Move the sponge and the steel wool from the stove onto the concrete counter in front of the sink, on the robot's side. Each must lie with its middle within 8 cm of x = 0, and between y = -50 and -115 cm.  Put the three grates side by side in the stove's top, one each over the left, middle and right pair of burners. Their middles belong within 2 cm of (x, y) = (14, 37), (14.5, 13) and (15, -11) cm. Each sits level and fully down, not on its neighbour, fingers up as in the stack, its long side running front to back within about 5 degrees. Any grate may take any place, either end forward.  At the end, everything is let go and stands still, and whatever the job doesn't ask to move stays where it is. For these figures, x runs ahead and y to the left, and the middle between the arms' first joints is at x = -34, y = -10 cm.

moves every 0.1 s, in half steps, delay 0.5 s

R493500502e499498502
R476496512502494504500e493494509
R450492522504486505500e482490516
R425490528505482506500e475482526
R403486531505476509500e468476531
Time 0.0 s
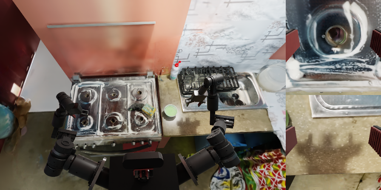C562 R603807388500600497600500502088e630775344 L379806361499600500600501504087e354777320

R384482532505472509500e462470536
R368478526505470509500e456462540
R357474518505468509500e452456542
R354470508507466508500e452450542
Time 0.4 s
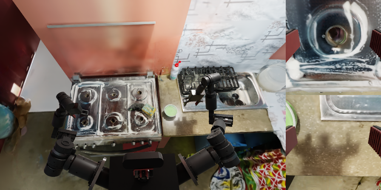C562 R593806391498600499599502511087e627773347 L379806361499600500600501504087e354777320

R356470499508466506500e454446540
R361472490508468506500e453440537
R369474482506470505500e455436536
R383478478506474502500e457430532
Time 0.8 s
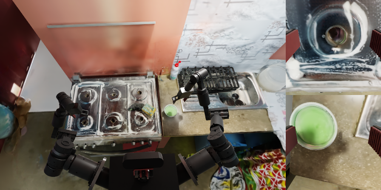C562 R566803396491600502594508532087e618765354 L379806361499600500600501504087e354777320

R397482476506476499500e458428528
R413486475505480496500e460428525
R429490480508484496500e467430520
R443492486508486496500e473434515
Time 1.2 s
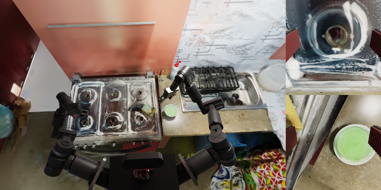C562 R533797393486599504583509555087e608752363 L379806361499600500600501504087e354777320

R457494490506490495500e476440512
R468496495505494496500e481448508
R477496500505496496500e488456506
R486496502e490468503
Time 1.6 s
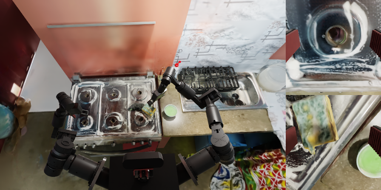C562 R518795388487599506575506566087e601740367 L379806361499600500600501504087e354777320

R492496504e496482502
R495498504e500492500
R498498503
R499496502
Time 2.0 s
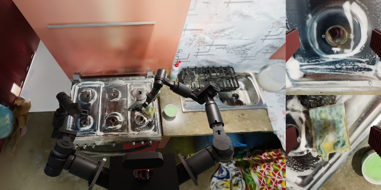C562 R511795386490599510572500570087e597730369 L379806361499600500600501504087e354777320

R499496502
R498498503
hold
hold
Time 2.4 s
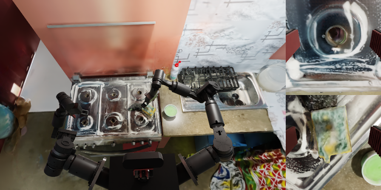C562 R510795386491599510571500570087e597728369 L379806361499600500600501504087e354777320

hold
R502528501501492498500e508514499
R505594496501476498500e525544494
R513642487500466500500e541568489
R518620481498474499500e537558488
R511556489498490499500e518526494
R502512497
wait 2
